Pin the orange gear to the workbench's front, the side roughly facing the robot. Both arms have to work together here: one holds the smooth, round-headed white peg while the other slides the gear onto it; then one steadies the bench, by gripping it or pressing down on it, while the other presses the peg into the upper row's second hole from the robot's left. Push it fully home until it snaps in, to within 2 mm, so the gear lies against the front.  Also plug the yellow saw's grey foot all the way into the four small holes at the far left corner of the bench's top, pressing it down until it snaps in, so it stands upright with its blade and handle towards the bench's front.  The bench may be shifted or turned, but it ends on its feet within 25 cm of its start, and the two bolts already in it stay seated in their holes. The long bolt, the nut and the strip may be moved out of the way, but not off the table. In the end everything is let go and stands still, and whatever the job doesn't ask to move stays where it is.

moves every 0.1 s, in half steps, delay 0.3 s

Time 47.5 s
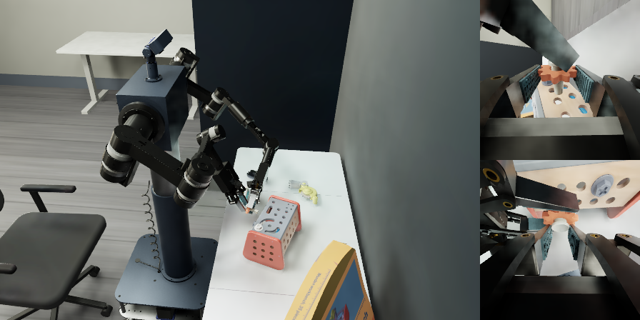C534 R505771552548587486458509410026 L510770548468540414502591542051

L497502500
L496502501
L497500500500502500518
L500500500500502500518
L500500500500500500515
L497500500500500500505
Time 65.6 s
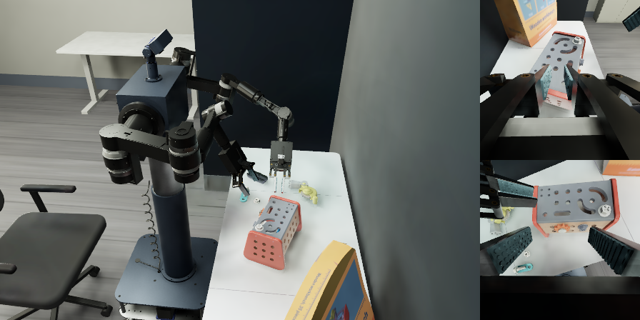C534 R513742547548586486458509410084 L540748553491561422401500512011

L501492512
L501492509
L501494509
L501494509
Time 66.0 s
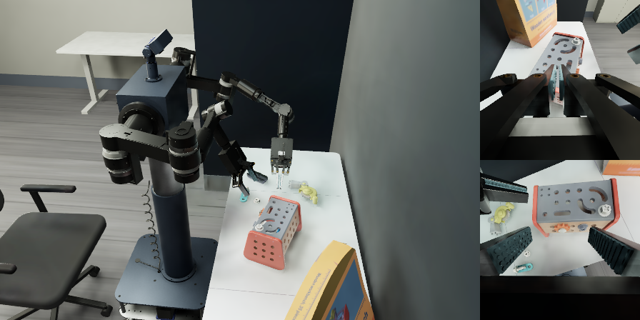C534 R513742547548586486458509410084 L540746556491561422401500512005

L503494508
L502494506
L502494506
L502496506
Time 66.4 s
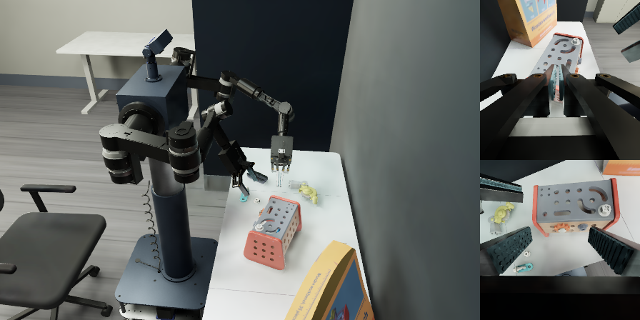C534 R513742547548586486458509410084 L541744558491561422401500512005

L501496504
L501496504
L501498504
L500498503
